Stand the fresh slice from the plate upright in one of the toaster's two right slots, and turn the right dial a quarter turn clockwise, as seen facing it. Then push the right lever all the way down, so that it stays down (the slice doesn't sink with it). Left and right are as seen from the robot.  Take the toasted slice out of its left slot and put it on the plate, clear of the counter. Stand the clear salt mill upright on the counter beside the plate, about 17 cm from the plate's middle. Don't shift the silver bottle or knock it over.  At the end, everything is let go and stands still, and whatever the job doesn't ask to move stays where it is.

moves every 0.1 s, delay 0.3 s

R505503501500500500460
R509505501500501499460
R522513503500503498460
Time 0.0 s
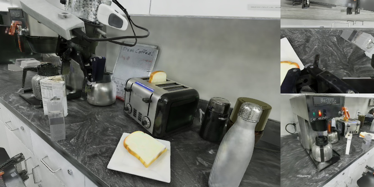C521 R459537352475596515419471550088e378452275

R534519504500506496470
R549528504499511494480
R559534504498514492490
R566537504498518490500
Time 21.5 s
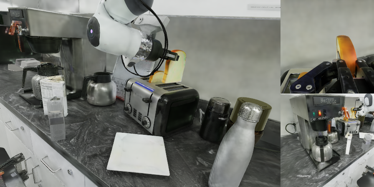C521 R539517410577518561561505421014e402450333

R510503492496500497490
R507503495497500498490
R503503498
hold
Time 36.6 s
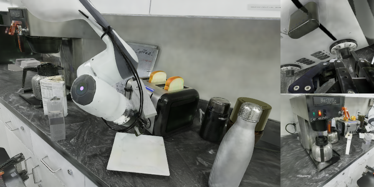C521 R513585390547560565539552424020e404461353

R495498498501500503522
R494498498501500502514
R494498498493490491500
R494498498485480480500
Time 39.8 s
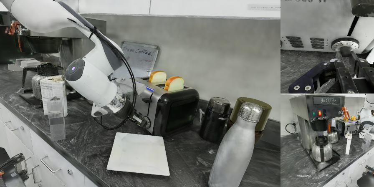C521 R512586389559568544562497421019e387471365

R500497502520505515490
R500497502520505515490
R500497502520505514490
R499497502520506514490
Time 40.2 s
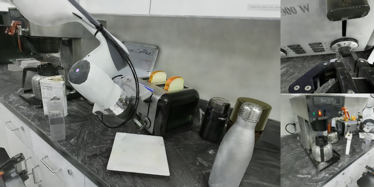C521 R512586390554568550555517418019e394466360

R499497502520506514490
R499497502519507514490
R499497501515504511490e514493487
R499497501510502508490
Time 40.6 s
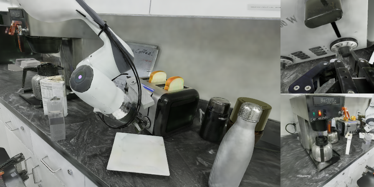C521 R512585390550565558547536419020e399462355

R499497501507501505490
R499497501505500504490
R499497501504499503490
R499497501504499503490
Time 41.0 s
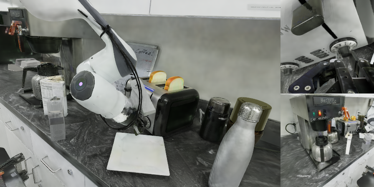C521 R512585390548562562540548422020e402461353

R500497500504499502490
R500497500504499502490
R499497501509499506490
R499497501514499509490
R499497501513499509490
R500497501510499507490
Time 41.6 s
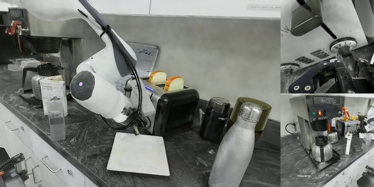C521 R512585390548562562538549422020e403461353

R500497500506498504490
R500497500504498503490
R499497500503498502523
R499497500503498502523
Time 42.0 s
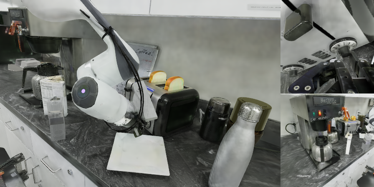C521 R512585390544559567535557426020e405461352

R498497499503498502523
R495497499503498502514
R491494499503497501500
R487490498503497501500
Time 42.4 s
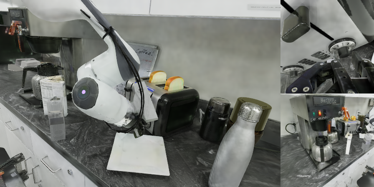C521 R512585390544559567534558426033e405460352

R484484495505497502500
R482479492507498503500
R477470492513501506460
R473465493518504509460
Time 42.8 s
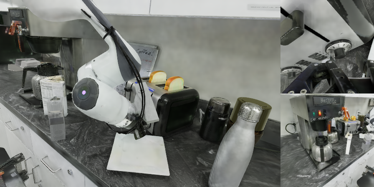C521 R513585388545559567533558426043e406460351

R467459496524507513461e511461394
R463455498528509517471
R464453502530510520481
R465451506533511522491
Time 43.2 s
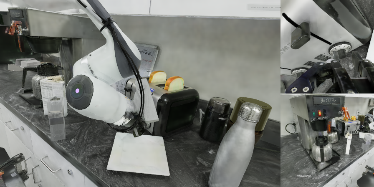C521 R512578385546555570528566430025e406454340

R474445514533511522500e532510342
R485438519532512521500e524518367
R494442519524510517500
R501448518517508514500
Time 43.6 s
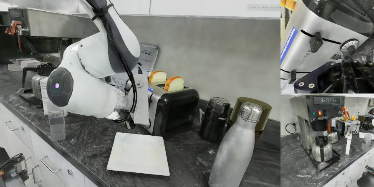C521 R508568382548548573506582443000e411448311

R506464519511504509500
R509479519506502505500
R509493519503500503500
R508502519
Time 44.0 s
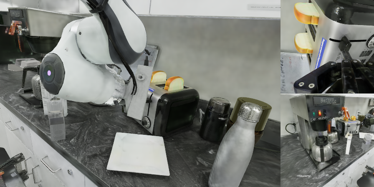C521 R508553386550538577486592464000e416451285

R506505515
R503505511
R501505507
R499505505
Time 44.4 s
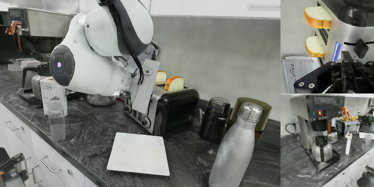C521 R512548389550536579482593469000e418452283

R499510505
R498514505
R498521505
R499526505
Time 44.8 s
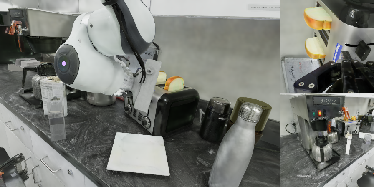C521 R512548390550537578482593468000e418451285

R498532505
R496537505e511499532
R494539505e517503524
R493541503
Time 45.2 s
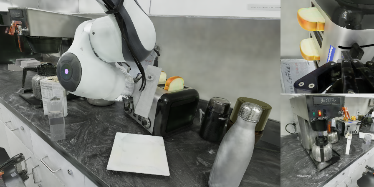C521 R513553391550537578481593468000e420451289

R493538503
R493536503
R493531503
R489536500
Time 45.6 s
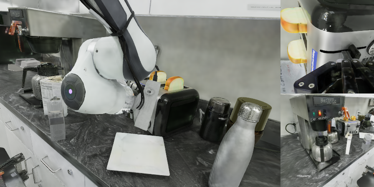C521 R514563391550537578481593468000e425452295

R500500500500500500500
hold
hold
hold
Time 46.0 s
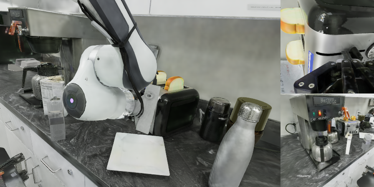C521 R515564392551534579484594469000e427453296

R498500499
R496501497
R495504497
R495507496
R494508496
R494511496
R494514496
R494516496
R494519496
R500500500
R500500500500500500500
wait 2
R498499498
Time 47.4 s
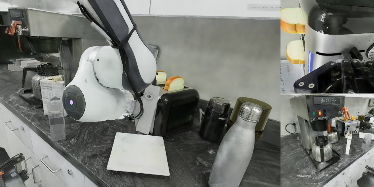C521 R515564392551533579485594470000e427453296

R495499497
R494498496
R493499495
R492500495
R492502495
R491503496
R491505496
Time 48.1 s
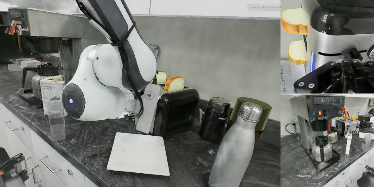C521 R515563392551533579485594470000e426452296

R491505497
R491506497
R490506497
R491506498
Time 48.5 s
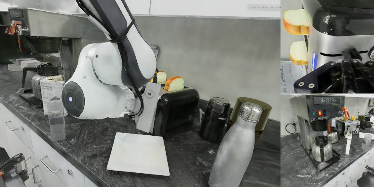C521 R516562391552533579485594470000e425452297

R492505500
R495502501
R497500502
R499499502
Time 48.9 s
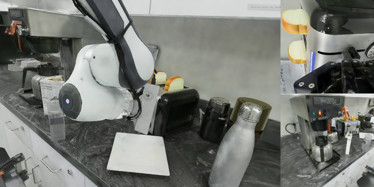C521 R514563390552533579485594470000e424452297

R500499502
R500499502
R500499502
R500499502
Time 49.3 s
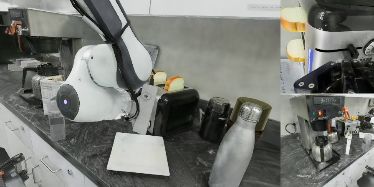C521 R513564390551534579485594470000e424451298

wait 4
R501503501
R501506500
R501508500
R501510500
R501513500
R501514500
R501516500
R501518500
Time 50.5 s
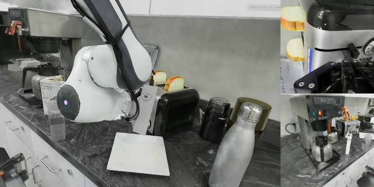C521 R513564390551534579485594470000e424451298

R500519500
R501520500
R501521500
R501520500
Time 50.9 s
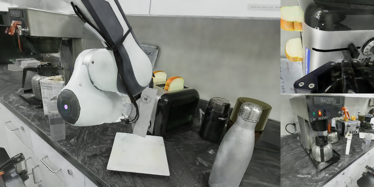C521 R513566390551533580485594471000e426452297

R501519500
R502518500
R504514500
R504511500
